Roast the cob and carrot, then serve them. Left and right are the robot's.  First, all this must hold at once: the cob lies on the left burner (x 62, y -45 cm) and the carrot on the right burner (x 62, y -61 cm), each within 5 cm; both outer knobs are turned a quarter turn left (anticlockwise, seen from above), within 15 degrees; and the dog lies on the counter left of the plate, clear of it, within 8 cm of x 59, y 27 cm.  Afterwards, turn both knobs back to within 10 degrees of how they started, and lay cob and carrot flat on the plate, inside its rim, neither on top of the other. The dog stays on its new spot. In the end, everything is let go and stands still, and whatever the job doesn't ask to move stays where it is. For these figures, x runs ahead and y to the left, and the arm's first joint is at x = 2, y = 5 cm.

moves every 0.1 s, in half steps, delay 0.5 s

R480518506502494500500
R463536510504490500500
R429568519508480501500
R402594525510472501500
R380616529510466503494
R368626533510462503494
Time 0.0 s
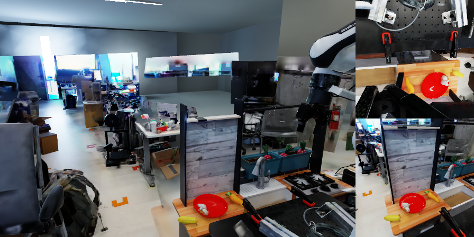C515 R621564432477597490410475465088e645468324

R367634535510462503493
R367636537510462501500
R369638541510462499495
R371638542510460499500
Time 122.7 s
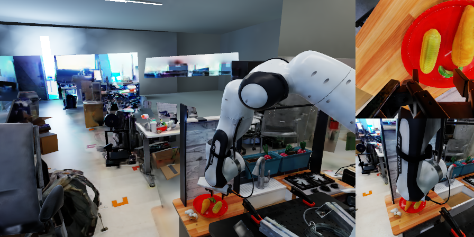C515 R552661480511596525410499543057e568510402

R509488485494494501500
R503498494
R504502498
R504502504
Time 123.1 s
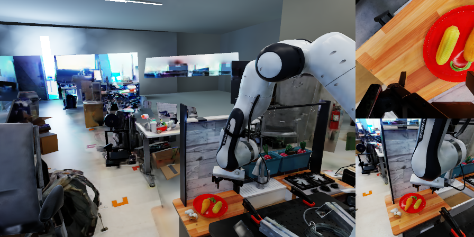C515 R562650477504599516404499529085e582495408

R507502505
R507502507
R505502506
R501500506
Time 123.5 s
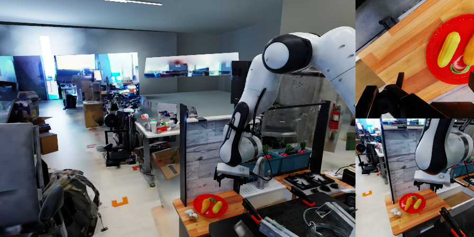C515 R563647474502599513403499525087e587491408

R496500504
R494500505
R494500505
R496502502
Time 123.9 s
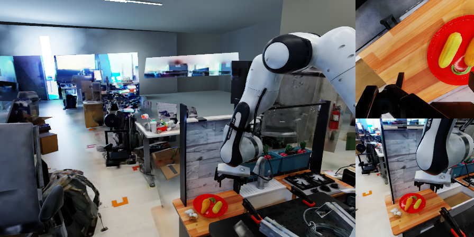C515 R564647474503599513403499524087e587491408

hold
hold
hold
hold
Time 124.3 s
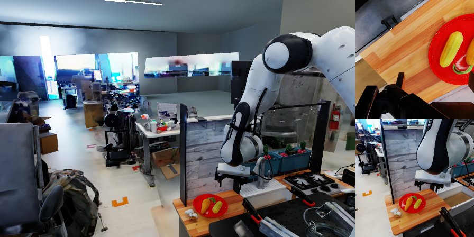C515 R564647475503599512403500525087e587491408

hold
hold
hold
hold
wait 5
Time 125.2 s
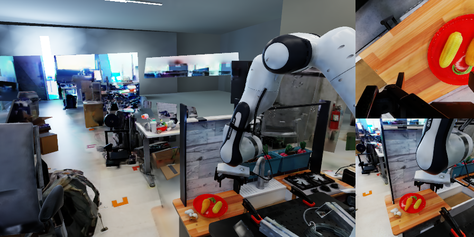C515 R564648474503599512403500525087e587491408

done
